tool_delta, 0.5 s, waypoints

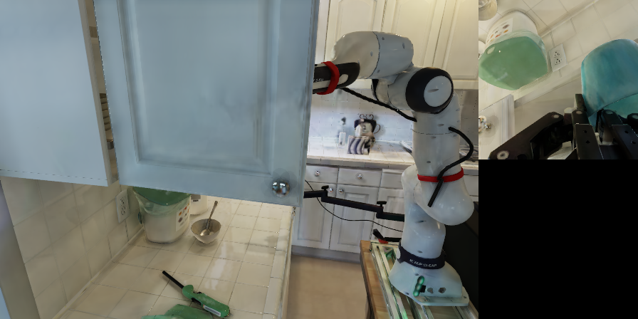R -167 176 801, -54 76 36, -72 -19 -67, 7. Camera 730, 0 33 94, 100 0 0

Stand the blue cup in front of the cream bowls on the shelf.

R471540545504496509493
